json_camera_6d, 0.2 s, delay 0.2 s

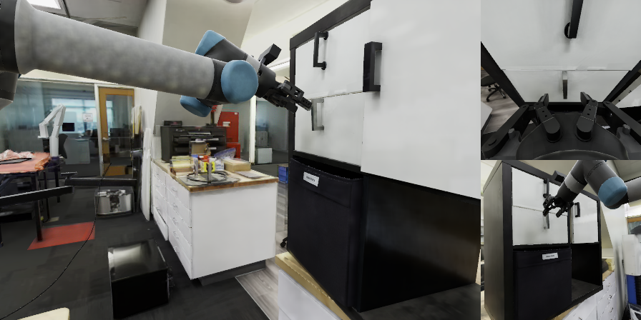R 162 -143 701, 84 45 29, 28 9 -96, 70. Camera 484, 2 -99 -14
{"arm": {"position": [0.162, -0.143, 0.701], "rotation": [0.460, -0.887, 0.051, 0.280, 0.090, -0.956], "gripper": 0.070}}

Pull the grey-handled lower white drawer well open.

{"arm": {"position": [0.183, -0.134, 0.705], "rotation": [0.458, -0.887, 0.051, 0.280, 0.089, -0.956], "gripper": 0.052}}
